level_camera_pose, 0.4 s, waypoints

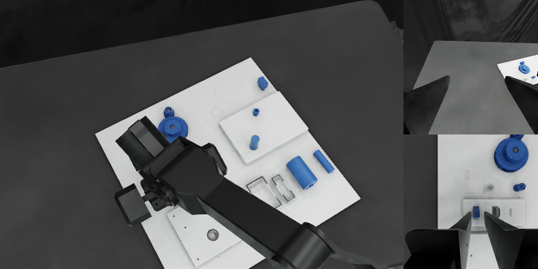R -67 712 245, -17 94 30, 86 0 50, 19. L -327 468 118, -19 63 75, 97 0 25, 86. Camera 759, -1 90 44, 100 1 0
R483678311483594530586500550019 L418617280481563575597500525086

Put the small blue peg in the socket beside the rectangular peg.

R484676312483594530586499550026 L418617280481563575597499525086
